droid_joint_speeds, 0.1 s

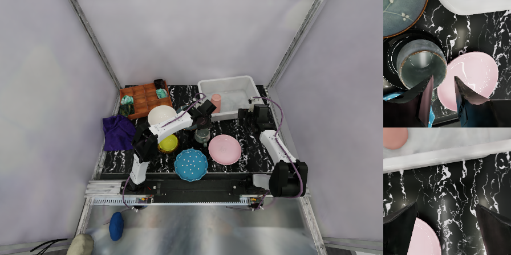R joints 1 71 48 -15 0 0, 352 -303 158, 78 0 -62, 0 -100 0, 83. L joints -51 116 102 -46 -12 -55, 318 -71 145, 47 -25 -84, 5 -95 31, 27. Camera -178 15 971, 51 0 -86, 0 -100 0

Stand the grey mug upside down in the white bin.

[0.00, 0.00, 0.00, 0.00, 0.00, 0.00, 0.00, -0.02, 0.32, 0.13, 0.08, 0.00, 0.03, 0.67]
